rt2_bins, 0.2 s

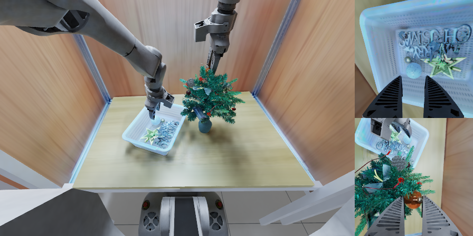R 513 -124 362, 19 2 -98, 98 9 20, 43. L 487 157 118, 31 13 -94, -90 36 -24, 59. Base. Head 0 45. Camera -115 27 679, 71 0 -71, 0 -100 -1

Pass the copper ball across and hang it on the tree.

0 127 127 127 128 129 127 184 128 128 128 128 128 128 126 128 128 128 128 128
